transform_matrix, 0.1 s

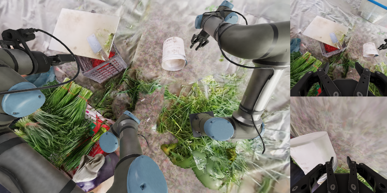R 607 -377 117, -36 50 -79, -29 -86 -42, 50. L 419 362 610, 43 -9 -90, -2 -100 8, 88. Camera 142 -17 1049, 13 11 -99, -14 -98 -13
right matrix: 0.886 -0.287 -0.364 0.607 -0.074 -0.863 0.499 -0.377 -0.458 -0.415 -0.786 0.117; gripper: 0.050
left matrix: 0.903 -0.024 0.430 0.419 0.014 -0.996 -0.086 0.362 0.430 0.084 -0.899 0.610; gripper: 0.088

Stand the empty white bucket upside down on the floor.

right matrix: 0.886 -0.286 -0.365 0.607 -0.074 -0.864 0.498 -0.377 -0.458 -0.414 -0.787 0.117
left matrix: 0.937 -0.054 0.344 0.475 0.013 -0.982 -0.190 0.348 0.348 0.182 -0.919 0.591
